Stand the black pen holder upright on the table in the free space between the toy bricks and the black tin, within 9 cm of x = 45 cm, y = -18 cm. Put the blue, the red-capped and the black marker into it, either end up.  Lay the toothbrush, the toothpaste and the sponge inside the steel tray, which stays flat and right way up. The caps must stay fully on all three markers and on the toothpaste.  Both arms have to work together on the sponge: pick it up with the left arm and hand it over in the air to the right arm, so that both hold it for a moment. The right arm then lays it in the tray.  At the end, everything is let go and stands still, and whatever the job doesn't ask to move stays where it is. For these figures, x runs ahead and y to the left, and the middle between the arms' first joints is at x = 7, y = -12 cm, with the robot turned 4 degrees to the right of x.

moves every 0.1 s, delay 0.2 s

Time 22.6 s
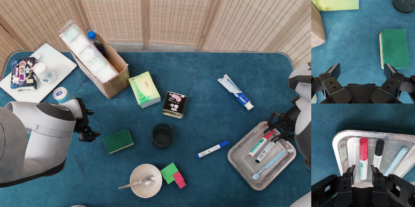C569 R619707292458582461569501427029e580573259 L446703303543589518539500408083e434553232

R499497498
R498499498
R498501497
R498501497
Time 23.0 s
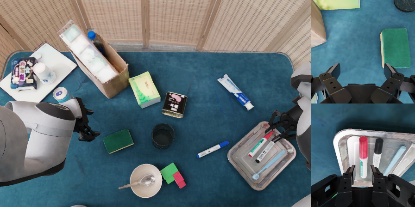C569 R619706292458582462568501427029e580572258 L445703304543589518539500408083e435553233

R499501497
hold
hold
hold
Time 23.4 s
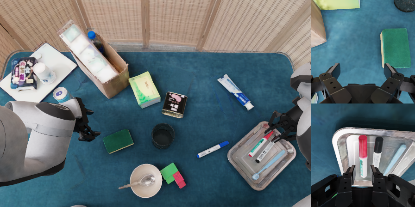C569 R618706291457582461568501426029e580572258 L445703304543589518539500408083e435553233

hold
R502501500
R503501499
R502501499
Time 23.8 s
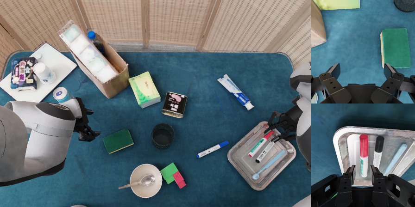C569 R618706291458582461568500427029e580572258 L445703304543589518539500408083e435553233

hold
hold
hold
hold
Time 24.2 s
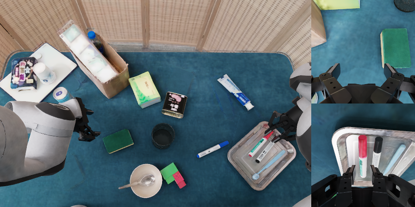C569 R619706291458582461568500427029e580572258 L445703304543589518539500408083e435553233

R500511501
R500522502
R499527501
R499530502
R498525503
R499519505
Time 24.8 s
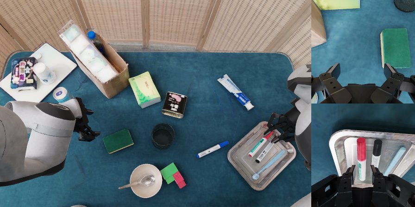C569 R619709291460583461569499427029e580572259 L445703304543589518539500408083e435553233

R499512506
R499509507501501503500
R500509507501501503500
R500509507501501503500
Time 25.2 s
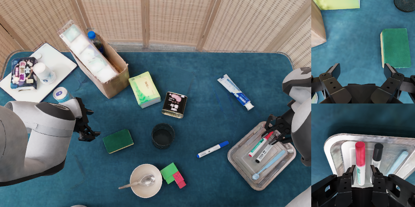C569 R619712290461582459569497428029e580574260 L445703304543589518539500408083e435553233

R500509507501501503500
R501508506501501503500
R501506504501500502471
R501502502501500502471
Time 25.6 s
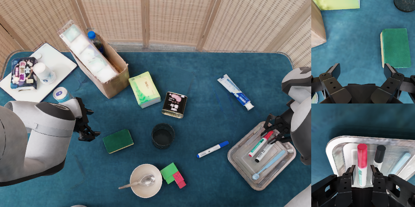C569 R618714291460582460569498427029e581575261 L445703304543589518539501408083e435553233

R501500500501499501472
R499499500501500501482
R499499500500500500482
R499499500500500500482
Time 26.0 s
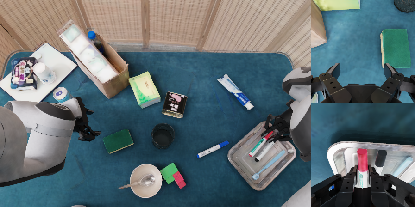C569 R619715292458582460569500427018e582577262 L445703304543588519539500408083e434553233

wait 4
R499485500
R499471500
R496449500503501496490
R494429499506501492490
R483417496509502486490
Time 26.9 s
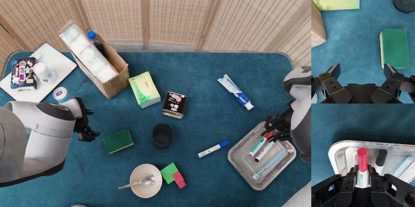C569 R619713293458582461569501427018e581575261 L445703304543588518539500408083e434553232

R480433490506502488490
R469436487509502485490
R458446486511502481490
R448448487513503478490
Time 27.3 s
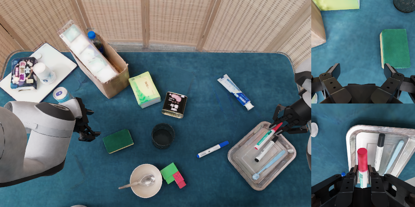C569 R616692296465589470567501426018e575562244 L445703304543588518539500408083e434553232

R441455488513503480490
R440462488514503483490
R445469488513502484490
R463480487510502488490
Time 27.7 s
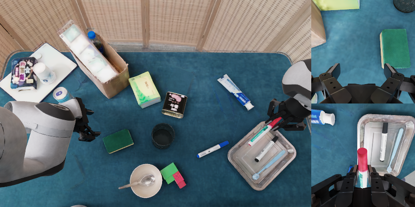C569 R602679297483597481565497424018e568552221 L445703304543588518539500408083e434553232

R465484489509502488490
R465486491510502487490
R459485494510502485490
R466487493509501487490
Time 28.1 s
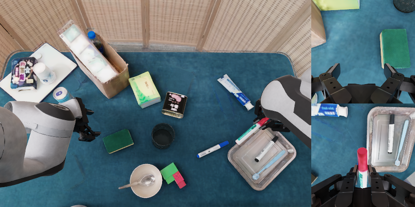C569 R591674296493599490563497422018e564550204 L445703304543588518539500408083e434553232

R464487493509501487490
R463486493511502486490
R459486494512503485490
R467489493510502488490
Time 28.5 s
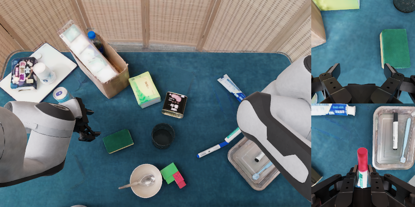C569 R581671297503600497562496421018e562551196 L445703304543588518539500408083e434553232

R466490493510501488490
R466490494511502487490
R461490495513502485490
R470492495511502488490
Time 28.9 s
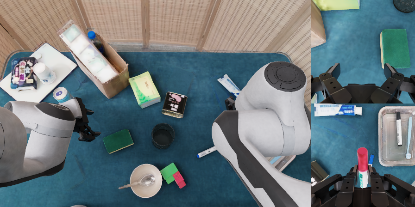C569 R568668297515599505559495420018e558552188 L445703304543588518539500408083e434553232

R469492494511501487490
R469492495512502486490
R464492497513502485490
R472493497511502488490
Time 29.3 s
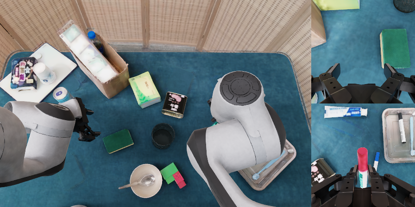C569 R557667297525596512558495419018e554553185 L445703304543588518539500408083e434553232

R471494498511501488490
R471493500512502487490
R465492501513502485490
R473493501511502487490
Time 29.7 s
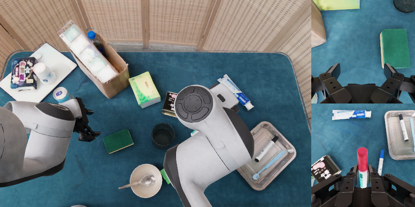C569 R544666297536591520556496417018e550554183 L445703304543588518539500408083e434553232

R471494503510502487490
R470496505510503486490
R467497507511504486490
R473499508509503489490
